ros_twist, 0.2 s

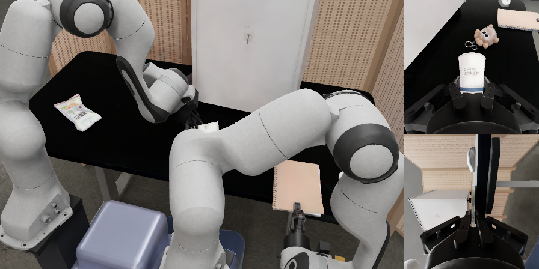R 277 -463 10, 98 21 1, 1 0 -100, 9. L 479 -70 28, 21 -55 -81, -93 -37 0, 58. Camera -483 -463 936, 69 28 -66, 38 -93 0

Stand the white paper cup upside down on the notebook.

right_twist: {linear: {x: 0.011, y: 0.026, z: 0.144}, angular: {x: -0.06, y: 0.02, z: 0.16}}
right_gripper: {position: 0.000}
left_twist: {linear: {x: -0.012, y: 0.071, z: 0.070}, angular: {x: 0.00, y: 0.00, z: -0.06}}
left_gripper: {position: 0.058}
